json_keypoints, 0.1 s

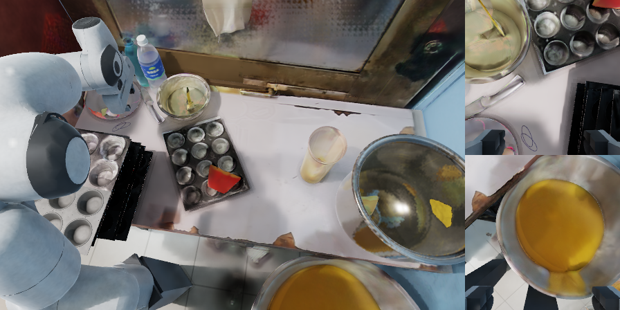R 330 -216 316, 0 -2 -100, 1 -100 2, 78. L 337 702 223, -2 -9 -100, -62 -78 8, 64. Camera 274 45 966, 26 33 -91, 79 -62 0
{"right": {"points": [330.4, -213.9, 435.9, 329.7, -167.0, 315.1, 331.1, -265.0, 316.8]}, "left": {"points": [339.1, 712.7, 342.4, 311.1, 669.2, 226.3, 362.9, 735.0, 219.5]}}

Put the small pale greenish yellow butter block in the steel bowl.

{"left": {"points": [321.1, 763.0, 329.3, 287.4, 719.1, 214.6, 341.3, 784.6, 205.5]}}
